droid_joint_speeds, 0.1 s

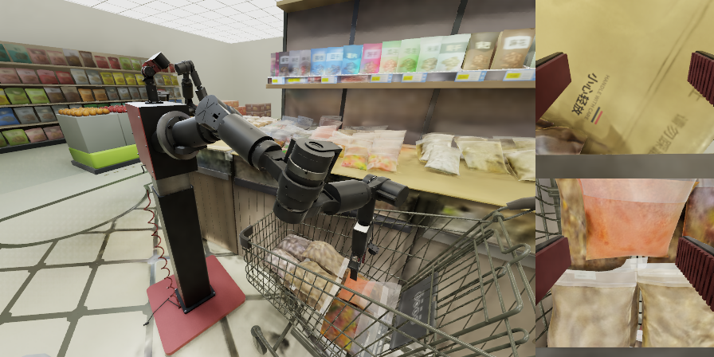R joints 61 -38 -59 -78 74 76 69, 336 -754 -250, 10 -3 -99, -97 -22 -9, 81. L joints 12 41 -84 -114 -98 142 -41, 379 449 151, 28 -3 -96, -65 -74 -17, 86. Camera -266 -973 360, 58 71 -40, 78 -63 0

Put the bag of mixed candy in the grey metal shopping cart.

[0.03, -0.02, -0.05, 0.03, -0.01, -0.02, 0.00, 0.00, 0.00, 0.00, 0.00, 0.00, 0.00, 0.00, 0.00, 0.00]
